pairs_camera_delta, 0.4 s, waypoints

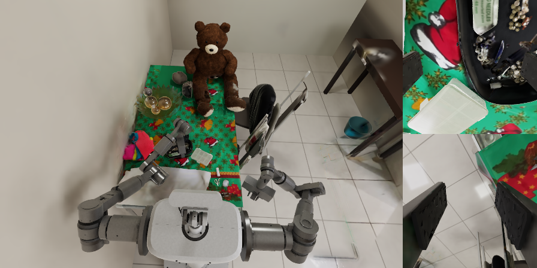R 305 370 1266, -2 56 83, -84 -46 29, 44. L -137 115 1509, 1 58 81, -20 -80 57, 93. Camera 1395, 2 -57 -82

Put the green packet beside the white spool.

R: position x=-1 y=-2 z=+0 rotation rx=+0.3 ry=-0.2 rz=+0.0 grip=+1 | L: position x=-41 y=-6 z=+5 rotation rx=-3.8 ry=-1.2 rz=-1.9 grip=+1
